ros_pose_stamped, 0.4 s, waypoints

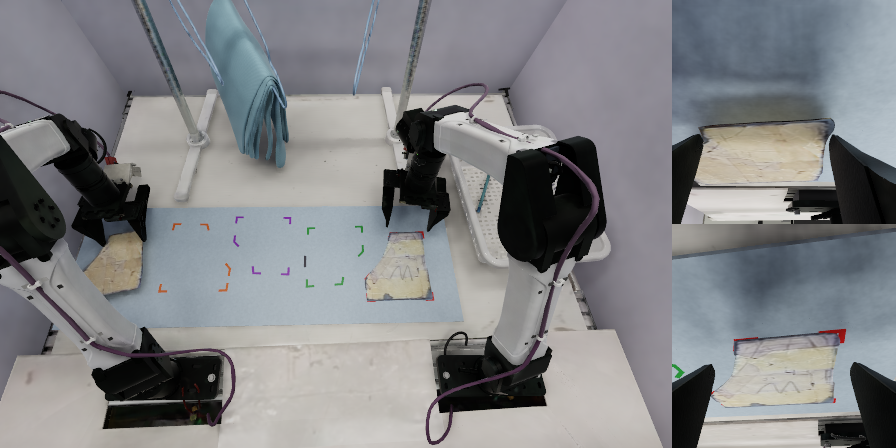R 319 -180 41, -13 2 -99, -12 -99 -1, 90. L 287 460 30, -18 -3 -98, 10 -99 1, 82. Camera -10 7 692, 44 -3 -90, -1 -100 3
right_pose: {position: {x: 0.3190, y: -0.1797, z: 0.0407}, orientation: {x: -0.996, y: 0.059, z: 0.063, w: 0.007}}
right_gripper: {position: 0.0904}
left_pose: {position: {x: 0.2866, y: 0.4595, z: 0.0298}, orientation: {x: 0.994, y: 0.051, z: -0.091, w: 0.008}}
left_gripper: {position: 0.0817}

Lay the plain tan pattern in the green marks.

right_pose: {position: {x: 0.3127, y: -0.1825, z: 0.0532}, orientation: {x: -0.996, y: 0.059, z: 0.063, w: 0.004}}
right_gripper: {position: 0.0912}
left_pose: {position: {x: 0.2840, y: 0.4549, z: 0.0505}, orientation: {x: 0.994, y: 0.052, z: -0.094, w: 0.005}}
left_gripper: {position: 0.0414}
